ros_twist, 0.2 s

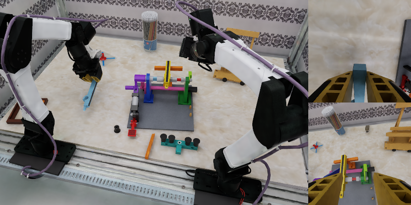R 328 -141 252, 77 20 -60, 10 -97 -20, 47. L 299 235 87, 15 -19 -97, 8 -98 20, 18. Camera -433 -181 755, 69 17 -70, 23 -97 -1

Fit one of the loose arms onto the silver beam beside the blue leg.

right_twist: {linear: {x: -0.020, y: 0.081, z: 0.006}, angular: {x: 0.22, y: -0.10, z: 0.02}}
right_gripper: {position: 0.048}
left_twist: {linear: {x: 0.034, y: -0.065, z: 0.046}, angular: {x: -0.16, y: -0.11, z: -0.18}}
left_gripper: {position: 0.000}
